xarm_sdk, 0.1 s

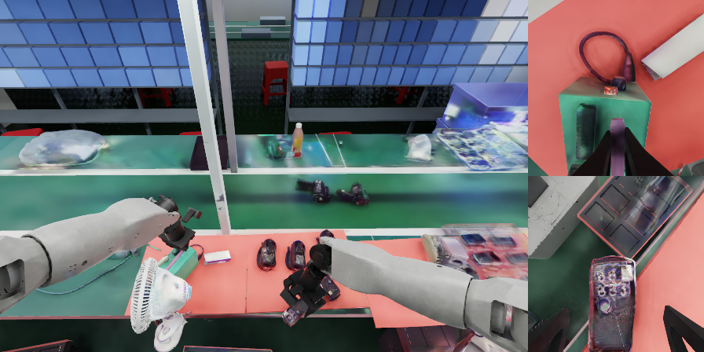R 502 -38 46, -27 32 -91, 76 65 0, 75. L 663 336 106, 10 -6 -99, -46 -89 1, 10. Base. Camera 156 58 868, 76 1 -66, 1 -100 0
right.set_servo_cartesian([502.1, -37.8, 46.1, -180.0, -24.7, 130.4])
right.set_gripper_position(709)
left.set_servo_cartesian([662.8, 336.0, 106.1, 179.6, -6.5, -27.5])
left.set_gripper_position(94)
base.move(0.0, 0.0, 0.0)

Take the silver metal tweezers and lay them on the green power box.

right.set_servo_cartesian([499.4, -40.9, 24.3, -179.4, -24.8, 129.6])
right.set_gripper_position(719)
left.set_servo_cartesian([665.2, 335.1, 104.8, 179.8, -6.7, -29.4])
left.set_gripper_position(0)
